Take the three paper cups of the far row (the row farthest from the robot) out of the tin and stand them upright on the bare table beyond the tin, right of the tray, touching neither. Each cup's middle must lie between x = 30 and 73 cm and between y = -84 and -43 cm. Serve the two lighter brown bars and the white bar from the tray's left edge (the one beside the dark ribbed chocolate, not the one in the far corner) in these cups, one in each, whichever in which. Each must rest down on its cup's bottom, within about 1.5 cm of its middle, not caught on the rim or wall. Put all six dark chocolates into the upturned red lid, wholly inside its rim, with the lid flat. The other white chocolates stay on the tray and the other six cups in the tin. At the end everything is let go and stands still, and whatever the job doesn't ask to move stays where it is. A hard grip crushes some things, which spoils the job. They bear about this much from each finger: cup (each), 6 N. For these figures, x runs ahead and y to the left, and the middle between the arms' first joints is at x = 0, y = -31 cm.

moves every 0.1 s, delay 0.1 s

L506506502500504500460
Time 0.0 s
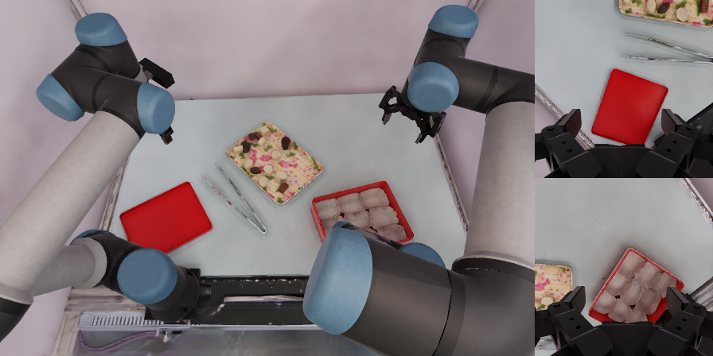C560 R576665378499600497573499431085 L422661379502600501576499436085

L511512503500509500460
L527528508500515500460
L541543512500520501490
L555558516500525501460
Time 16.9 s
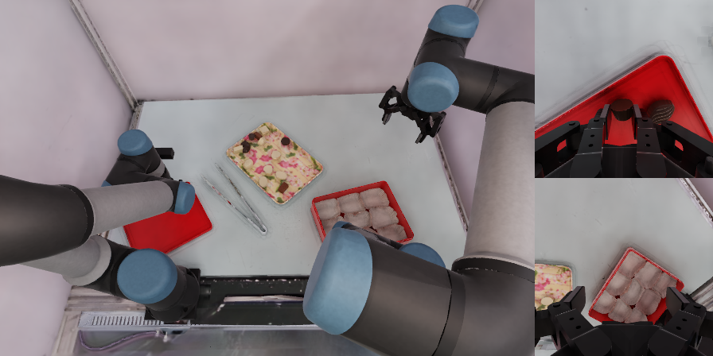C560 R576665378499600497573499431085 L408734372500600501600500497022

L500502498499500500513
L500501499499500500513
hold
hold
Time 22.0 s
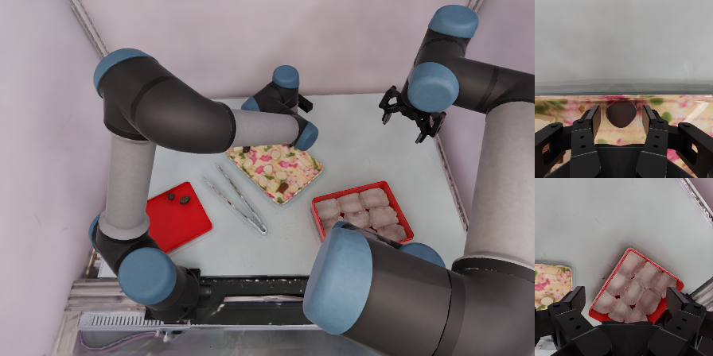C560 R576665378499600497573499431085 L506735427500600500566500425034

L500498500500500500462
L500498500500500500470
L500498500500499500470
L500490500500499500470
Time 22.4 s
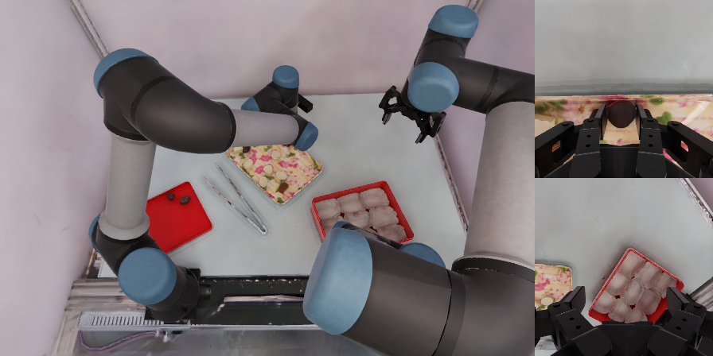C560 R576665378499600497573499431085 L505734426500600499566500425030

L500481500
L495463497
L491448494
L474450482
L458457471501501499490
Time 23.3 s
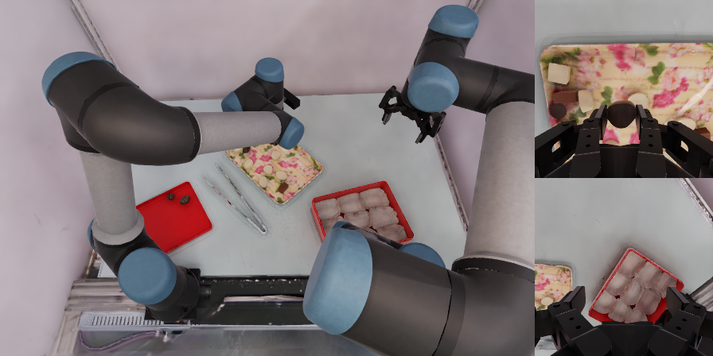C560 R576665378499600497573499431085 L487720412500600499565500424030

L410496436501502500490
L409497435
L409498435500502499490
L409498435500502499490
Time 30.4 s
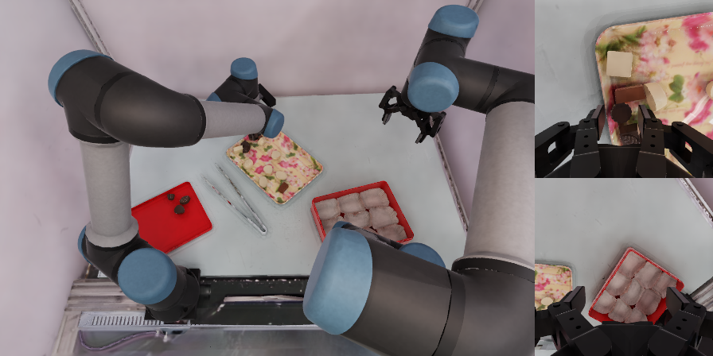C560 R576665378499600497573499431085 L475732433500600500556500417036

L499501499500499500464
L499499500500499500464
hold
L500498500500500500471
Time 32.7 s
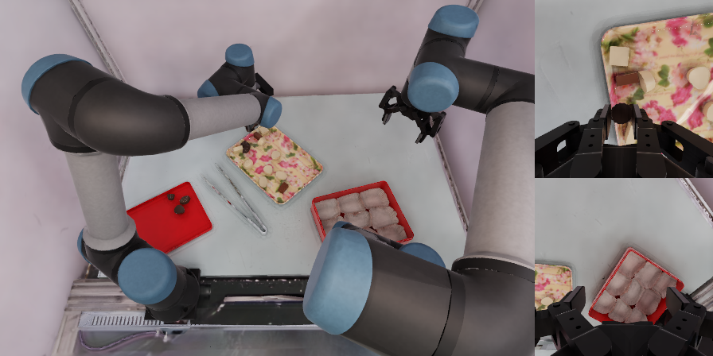C560 R576665378499600497573499431085 L472718430500600500554500416022

L429498437500519500490
L421500430500523500490
L417502426500525500490
L415502424500526500490
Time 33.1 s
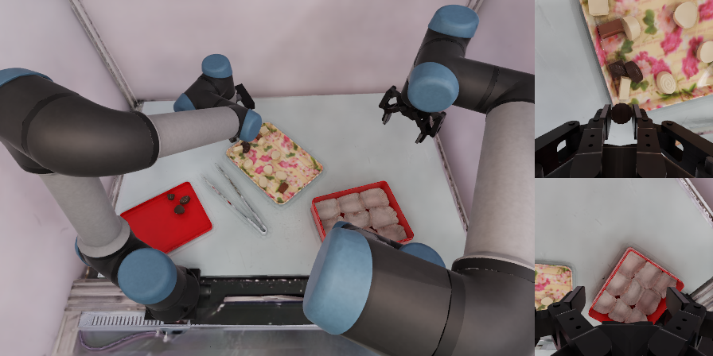C560 R576665378499600497573499431085 L452716412500600500537500407022

L415503422499527500490
L414503422499527500490
L415503421499527500490
L415503421499525500490
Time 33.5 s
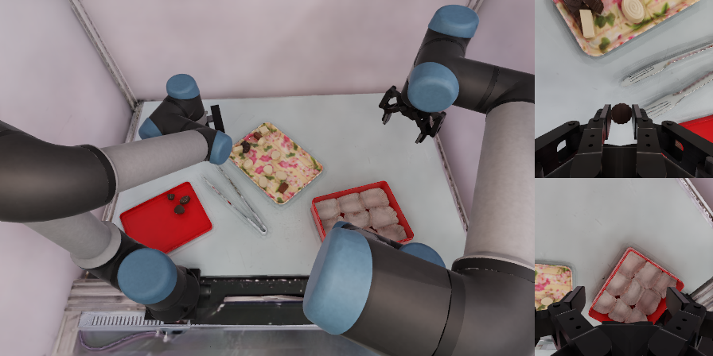C560 R576665378499600497573499431085 L432716394500600500515500401022

L415503421500524500490
L417504423500520500490
L420504425500517500490
L433512437499511501490
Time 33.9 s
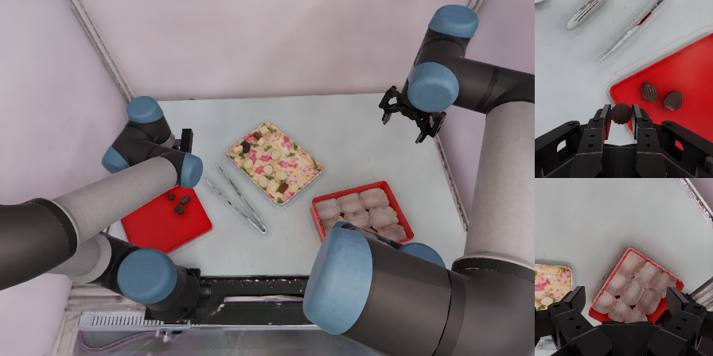C560 R576665378499600497573499431085 L415716378500600501499501400022

L446519448499507501490
L464535464499504501490
L477549476
L487548486
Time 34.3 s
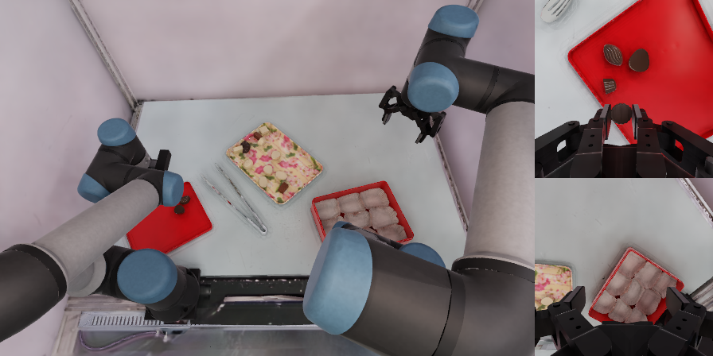C560 R576665378499600497573499431085 L403721367500600501493501400022

L493544491
L496532494
L498521495
L499513496
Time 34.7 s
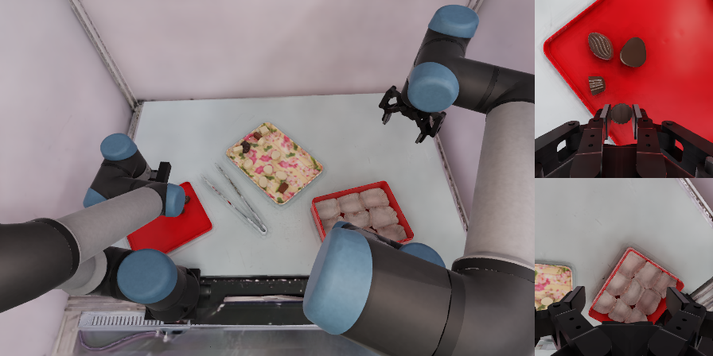C560 R576665378499600497573499431085 L401731366500600501493501400022

L499508497
L499505497499500500514
L499504497499500500513
L499503497499500500513
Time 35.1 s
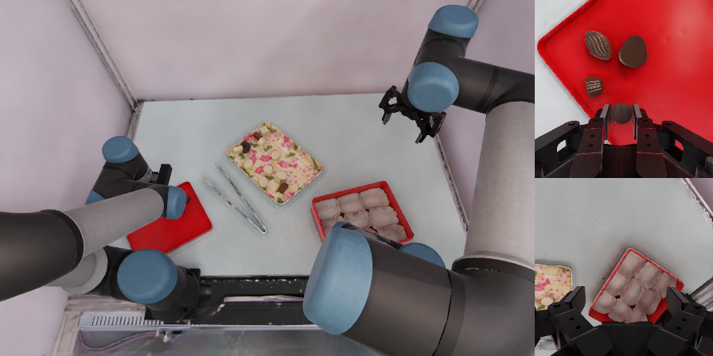C560 R576665378499600497573499431085 L401732365500600501493501400022

L499502498499500500513
L500501499499500500513
hold
hold
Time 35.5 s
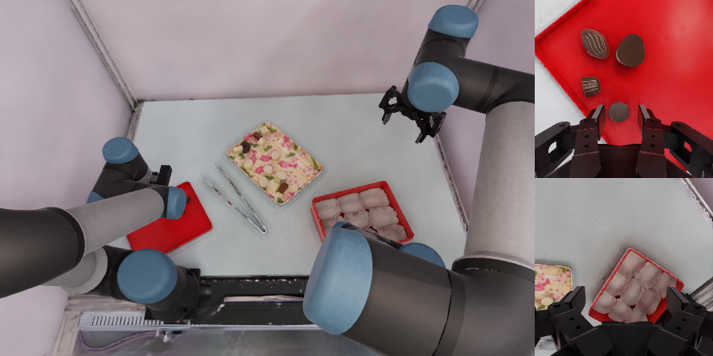C560 R576665378499600497573499431085 L401733365500600500493500400035

hold
hold
L501490501
L501481502
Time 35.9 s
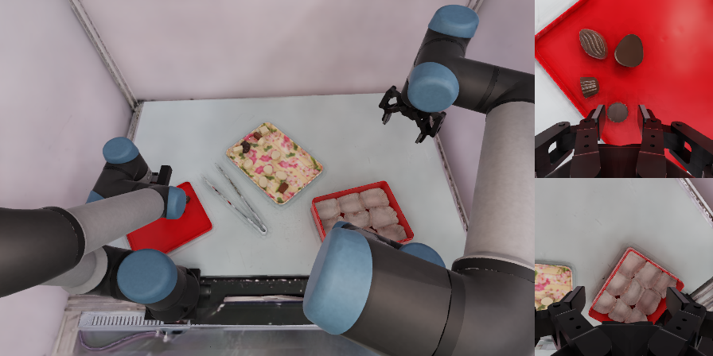C560 R576665378499600497573499431085 L401732365500600499493499400035

L508469507501502500514
L515460512501504500514
L534465526501509500514
L551474538501514500514
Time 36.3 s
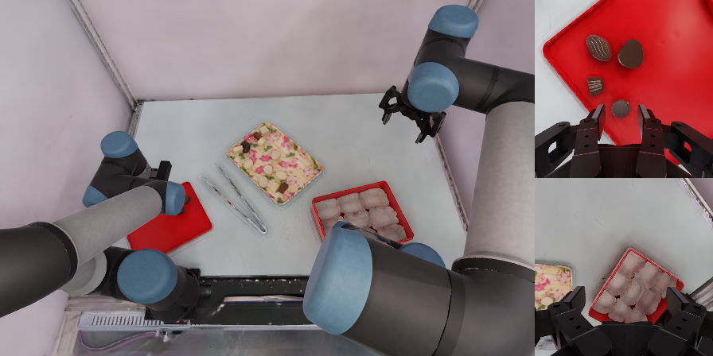C560 R576665378499600497573499431085 L404725368500600499489499401045

L567484550501520500508
L579491558500524500500
L587496563500527500500
L591498566500529500500
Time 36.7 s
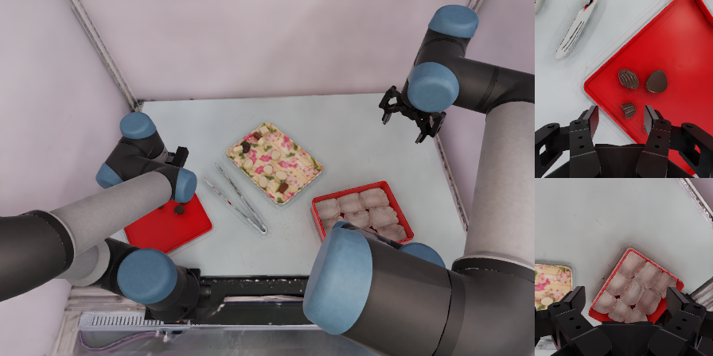C560 R576665378499600497573499431085 L419722379500600499474499403049

L594499567500530500500
L595500567500531499500
L595500568501530499500
L595501568501528499500
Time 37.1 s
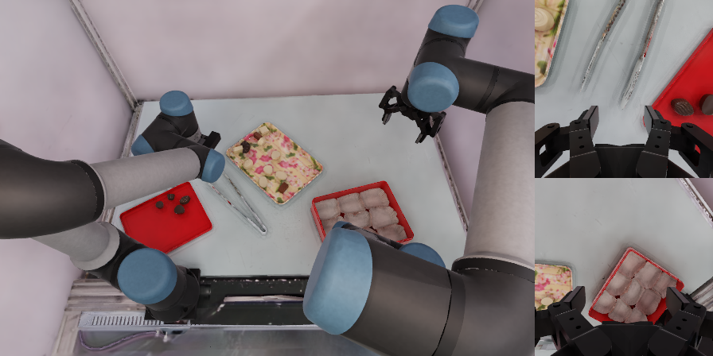C560 R576665378499600497573499431085 L441721395500600499451499413049

L592501566501524500500
L588501563500521500500
L573501551500514500500
L558501541500509500500
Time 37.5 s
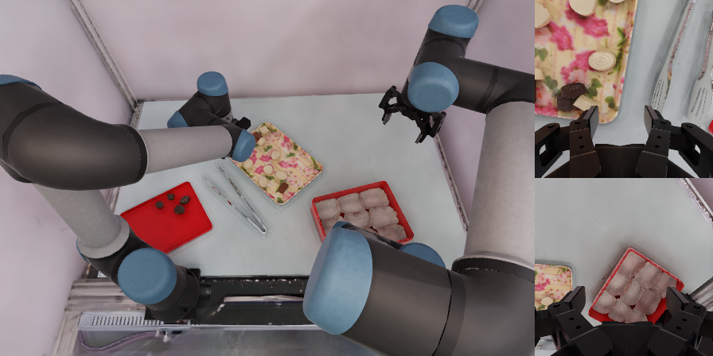C560 R576665378499600497573499431085 L464721413500600500434500425049

L539501527500505500500
L524501516
L513501508
L507501504
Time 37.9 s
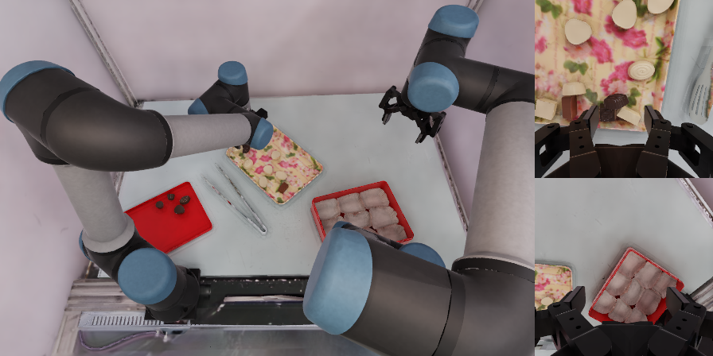C560 R576665378499600497573499431085 L470721418500600500432500426049

L503500501
L502500500
hold
hold
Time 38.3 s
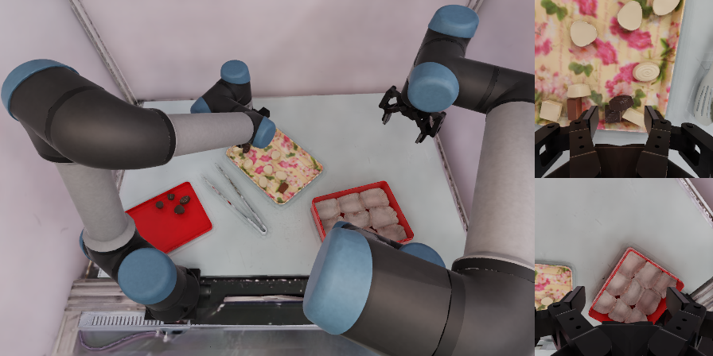C560 R576665378499600497573499431085 L472722418500600500432500427049

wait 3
L499509500500501500500
L499517500500503500500
L499529500
L499539500
L499538500
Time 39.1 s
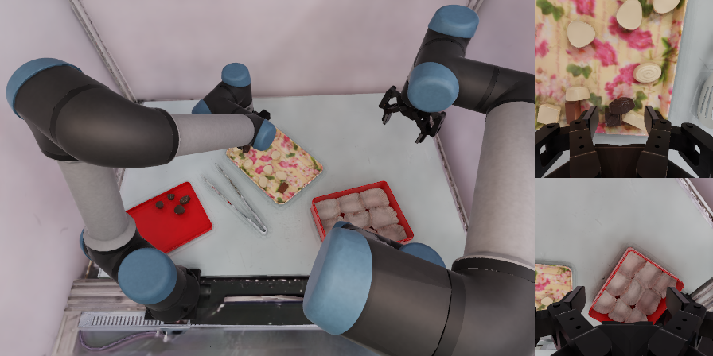C560 R576665378499600497573499431085 L472726418500600500430500428049

L499533500
L499524499
L498515499
L498509499
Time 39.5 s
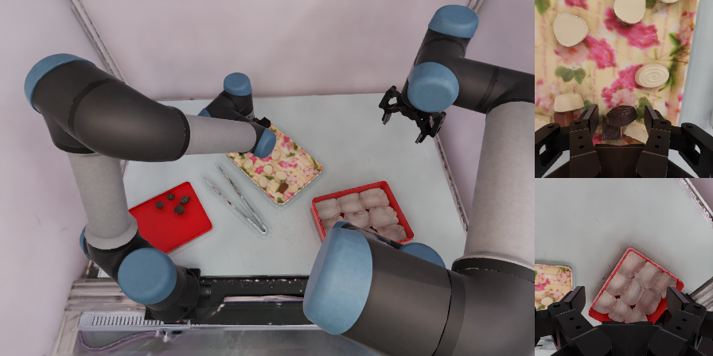C560 R576665378499600497573499431085 L472733418500600500430500429049

L499506500
L499504500500500500460
L499502500500500500460
L499501500500500500460
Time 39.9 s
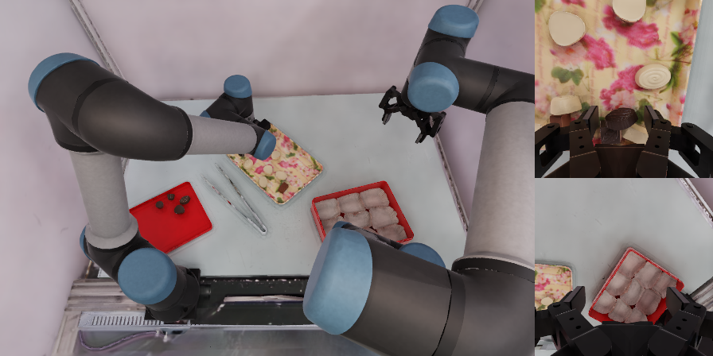C560 R576665378499600497573499431085 L472734418500600500430500429046

hold
L499501500500500500460
L499501500500500500466
L499501500500500500466
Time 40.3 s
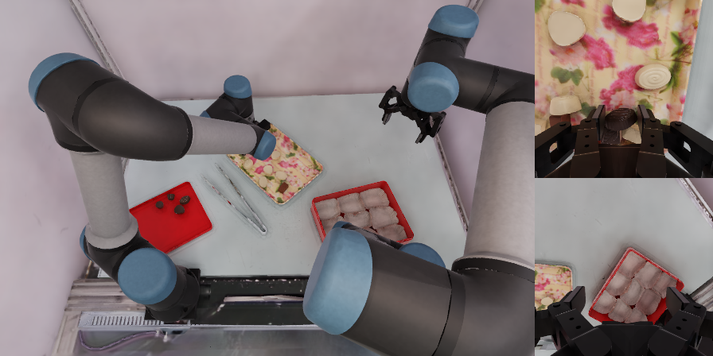C560 R576665378499600497573499431085 L472734418500600500430500429034

L499491500500500500466
L499481500
L499463500
L500447500
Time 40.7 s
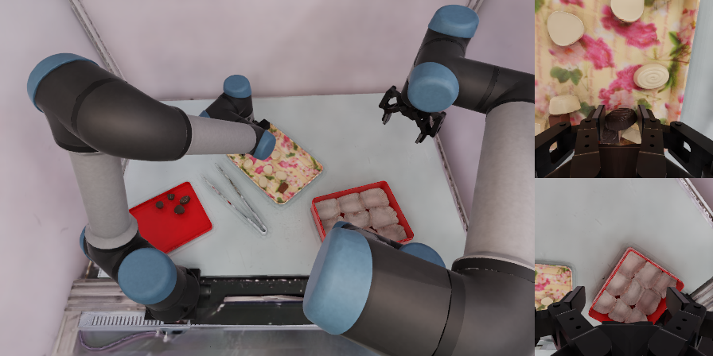C560 R576665378499600497573499431085 L471732418500600499430499429034

L494451495500498500490
L488459489501497500490
L470472472501493500490
L454482457501491500490
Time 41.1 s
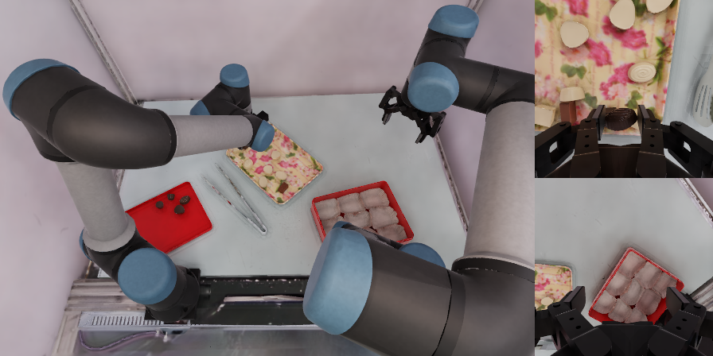C560 R576665378499600497573499431085 L468722415500600499431499427034

L438490441501487500490
L427494431500485500490
L421496424500482500490
L417497421500481499490
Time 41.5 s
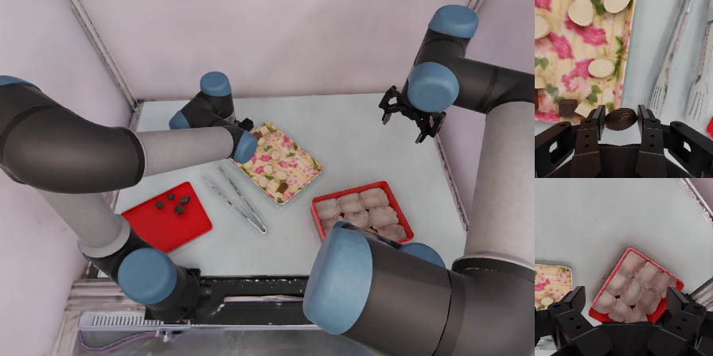C560 R576665378499600497573499431085 L454720401499600499439499421034

L416498419501480499490
L415498419501480499490
L415499418501481500490
L415499418501482500490
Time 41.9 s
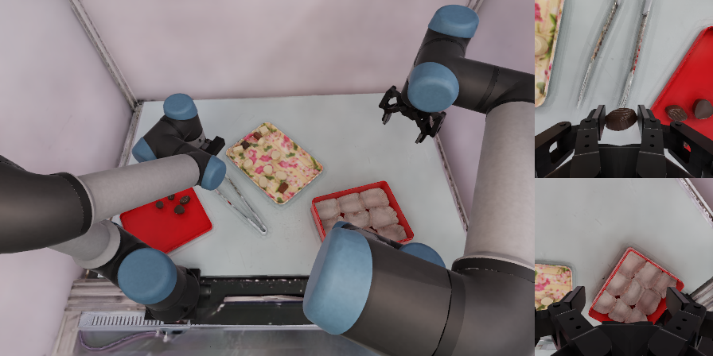C560 R576665378499600497573499431085 L431719379500600500454500411034

L418500420500484500490
L420500422500487500490
L434507435500491500490
L448513448500494500490
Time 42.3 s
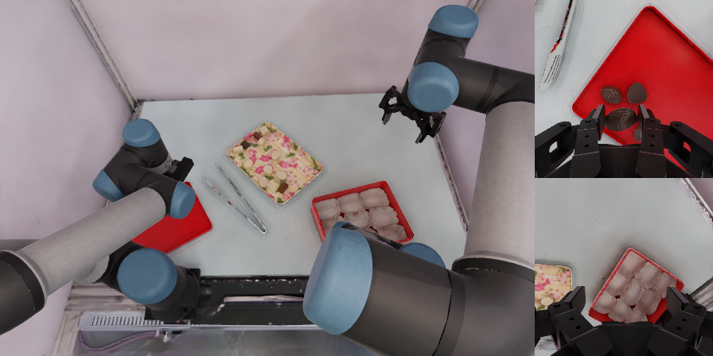C560 R576665378499600497573499431085 L412720361500600500465500406034

L466531465500497500490
L480546479
L489546488
L495542494
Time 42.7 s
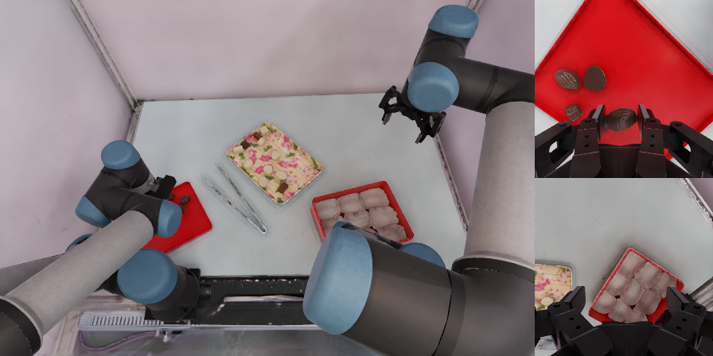C560 R576665378499600497573499431085 L406727355500600499466499406034

L497529497
L499518498
L499510499
L500505500
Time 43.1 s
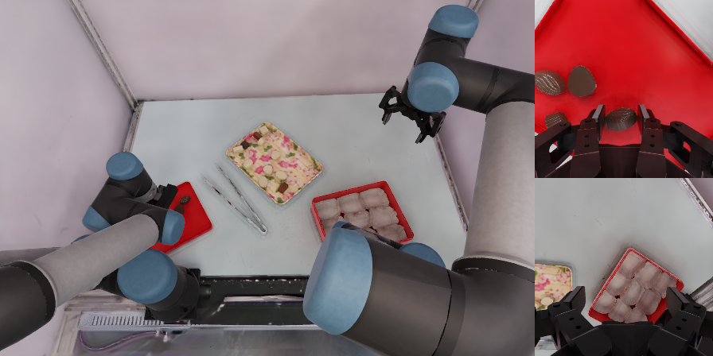C560 R576665378499600497573499431085 L406734354500600499466499406034

L500502500500500500514
L500501500500500500513
L500500500500500500513
L500500500500500500513
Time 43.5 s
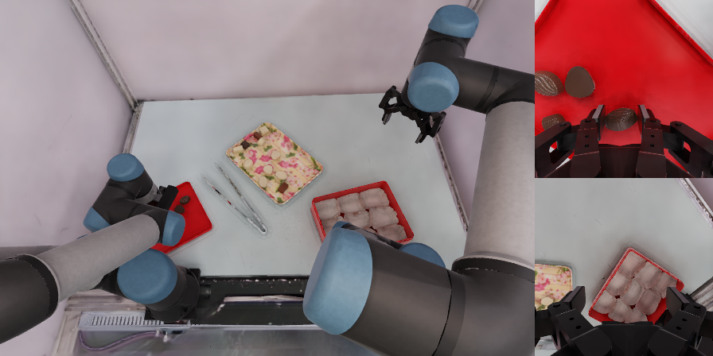C560 R576665378499600497573499431085 L406735354500600499466499406034

L500500500500500500513
hold
hold
hold
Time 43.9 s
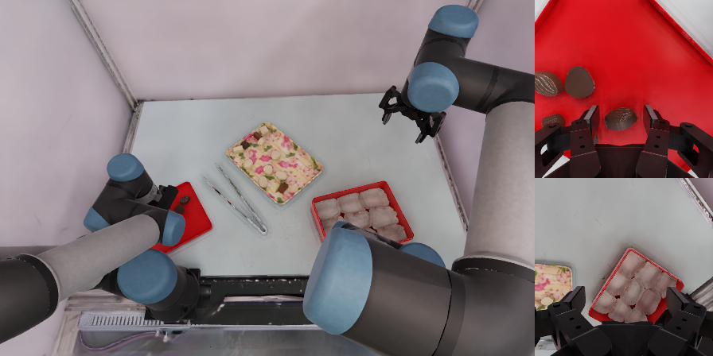C560 R576665378499600497573499431085 L406735353500600499467499406047

L500492500
L500484500
L500469509
L500456517
L494446537
L487440553
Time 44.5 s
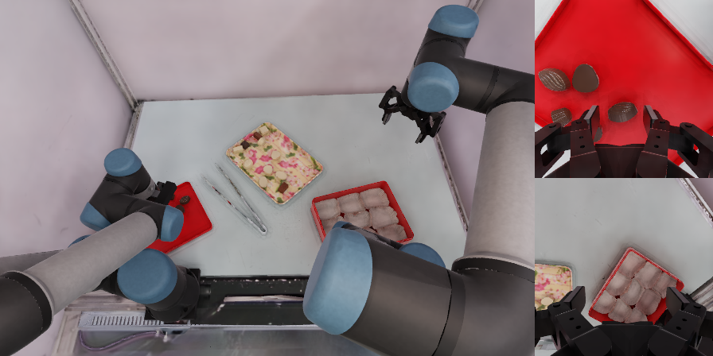C560 R576665378499600497573499431085 L405728356500600499466499406047

L479439564501500500512
L473441570501500500512
L474451561501500500512
L477461550501500500512
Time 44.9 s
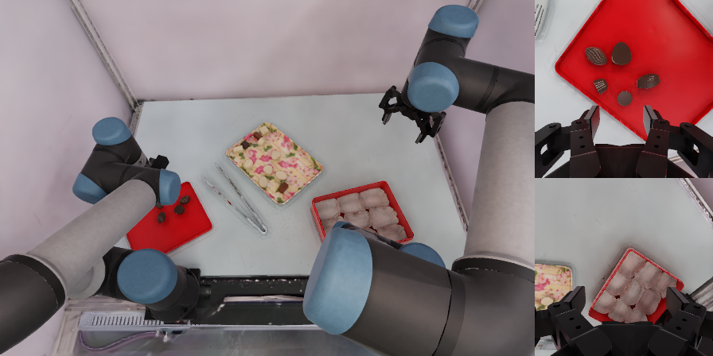C560 R576665378499600497573499431085 L401714371500600500466499406053

L484474534500500500507
L490484521
L495491511
L498495506
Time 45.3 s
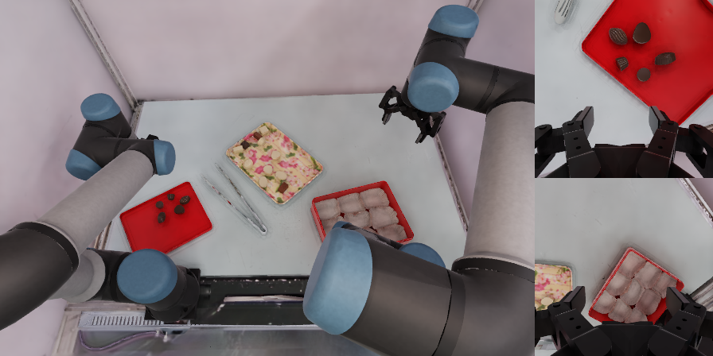C560 R576665378499600497573499431085 L397708378500600500466500406059

L499497503
L500498502
hold
hold
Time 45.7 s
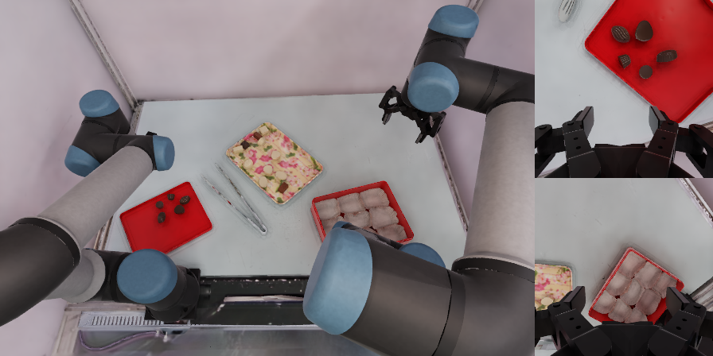C560 R576665378499600497573499431085 L396707379500600499466499406059

hold
hold
R497507498500491500460
R494514496501483500460
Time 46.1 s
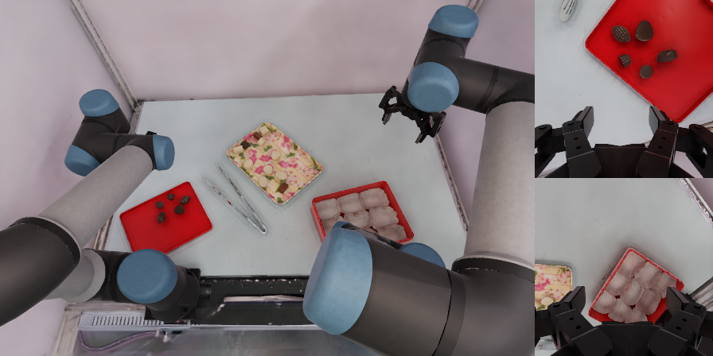C560 R576665378499600497573499432085 L396707379500600500467499406059

R486533490501471500460
R479550484501462500460
R472568478502453500460
R467581474502448500460
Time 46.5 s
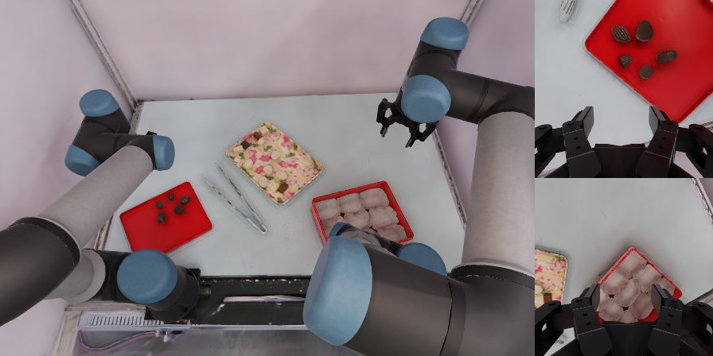C560 R571676374499600498590500456044 L397707379500600499467499406059

R463589471502446500460
R461594469502445500460
R461592470502450500473
R462590470502454500487
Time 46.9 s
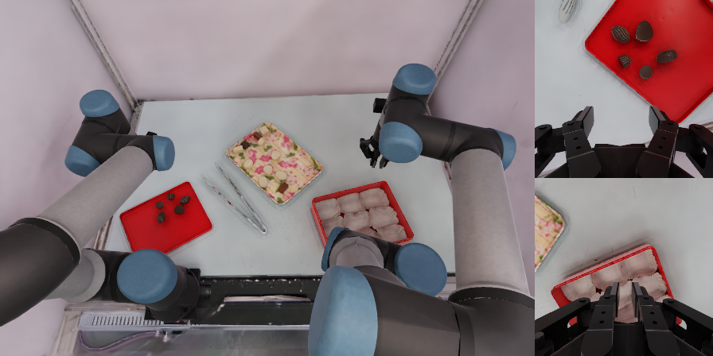C560 R564695368500600499600500494005 L397707379500600500467499406059

R469573475501466500500
R475558480501477500500
R484538486500486500500
R490523491500493500500
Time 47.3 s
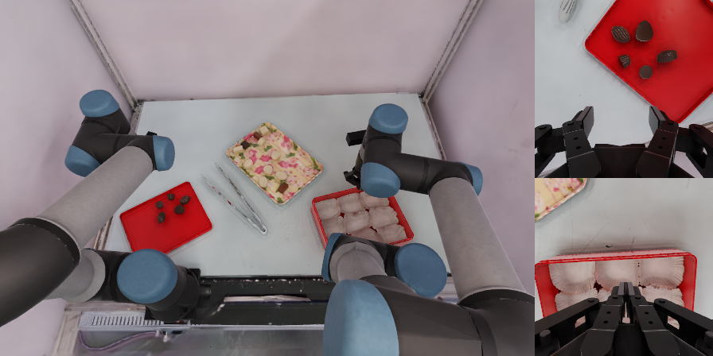C560 R557712363500600500598500521002 L397707379500600500467499406059

R494513495500496500498
R497507497
R498504499
R499502499
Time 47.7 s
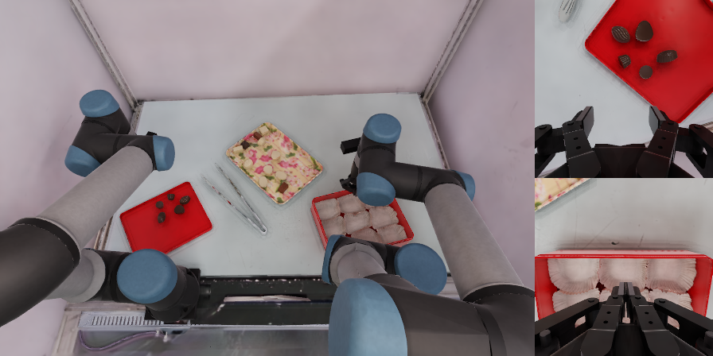C560 R556715362500600500597500524002 L397707379500600500467499406059

hold
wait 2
R500503500501505501498
R500506500501510501498
R500515500503523502498
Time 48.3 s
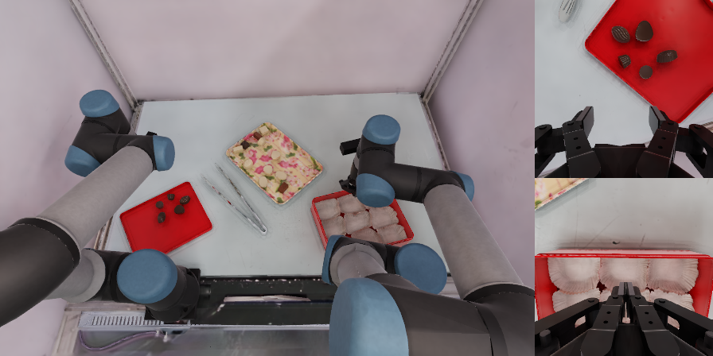C560 R555716361500600501598500522002 L397707379500600500467499406059

R500522500505534503498
R500532500507540503498
R500540500507543504498
R500543500506533503498
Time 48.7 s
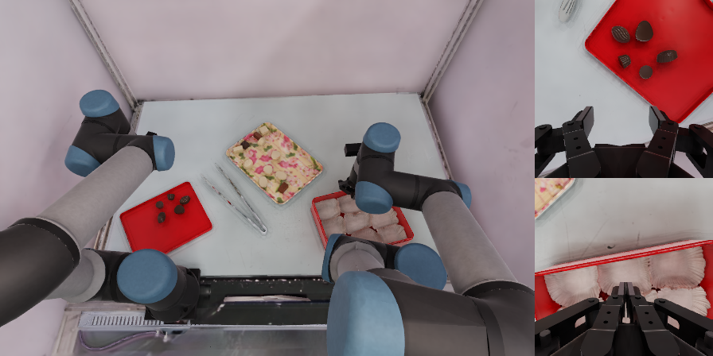C560 R555722362499600505600502496002 L397707379500600500467499406059

R500544500504523502498
R500537500502513501498
R500530500501507501498
R500520500500504501498
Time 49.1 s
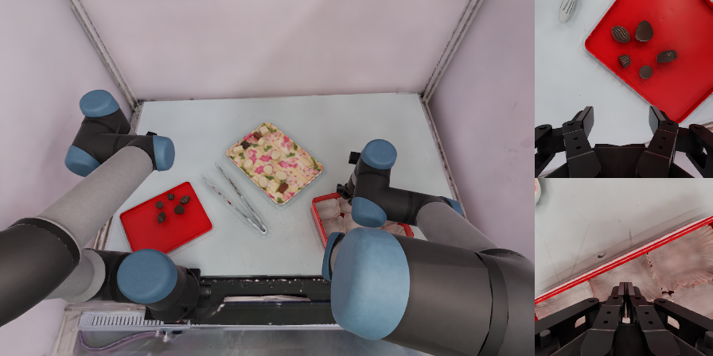C560 R555732361498600508598504478002 L397707379500600500467499406059

R501513499
R501507499500501500533
R501504499500501500533
R501502499500501500533
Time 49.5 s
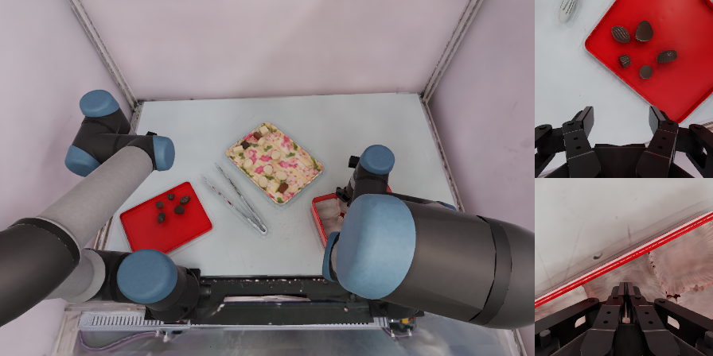C560 R555735361498600508597504477011 L397707379500600500467499406059

R501501499500501500532
R501500500500501500517
hold
hold
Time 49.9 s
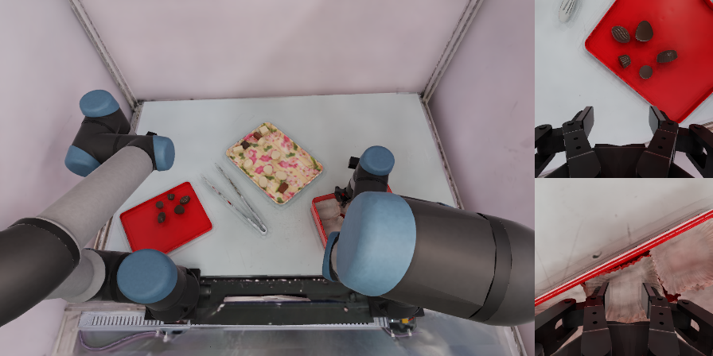C560 R555735361498600508597504477035 L397707379500600500467499406059

hold
R501499500500500500508
R501499500500500500508
R500499500500500500508
